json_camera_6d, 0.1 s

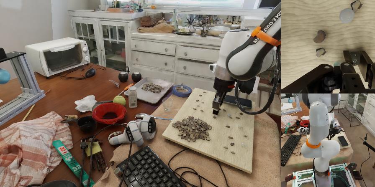R 341 78 746, 1 86 51, -60 41 -68, 17. Camera 501, 0 -86 -51
{"arm": {"position": [0.341, 0.078, 0.746], "rotation": [0.796, 0.300, -0.525, -0.605, 0.411, -0.683], "gripper": 0.017}}

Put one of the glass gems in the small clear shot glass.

{"arm": {"position": [0.337, 0.065, 0.740], "rotation": [0.801, 0.317, -0.509, -0.599, 0.414, -0.685], "gripper": 0.000}}
